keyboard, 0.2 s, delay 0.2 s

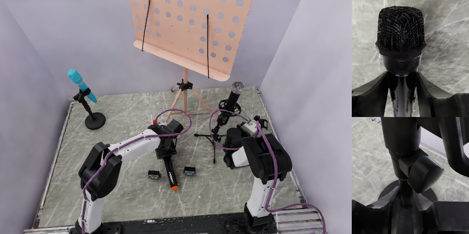R 338 845 503, 71 12 69, 70 4 -72, 16. L -63 881 393, -5 95 30, 96 -3 27, 37. Camera 924, -2 82 57, 100 2 0

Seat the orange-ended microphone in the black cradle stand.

R> x16 L> d3 r14 w2 e1 l1 x37
